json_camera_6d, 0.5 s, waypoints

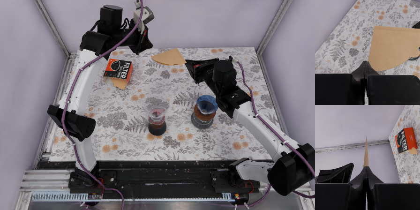R 119 -168 811, -35 -70 63, 9 64 76, 0. L -28 -232 801, 78 -22 59, 53 75 -41, 0. Camera 953, -2 -51 -86
{"right": {"position": [0.119, -0.168, 0.811], "rotation": [0.934, -0.318, 0.165, 0.085, 0.644, 0.760], "gripper": 0.000}, "left": {"position": [-0.028, -0.232, 0.801], "rotation": [0.347, -0.627, -0.698, 0.525, 0.746, -0.409], "gripper": 0.000}}

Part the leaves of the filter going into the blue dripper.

{"right": {"position": [0.119, -0.168, 0.811], "rotation": [0.934, -0.318, 0.165, 0.085, 0.644, 0.760], "gripper": 0.000}, "left": {"position": [-0.026, -0.217, 0.799], "rotation": [0.366, -0.645, -0.671, 0.487, 0.747, -0.452], "gripper": 0.000}}
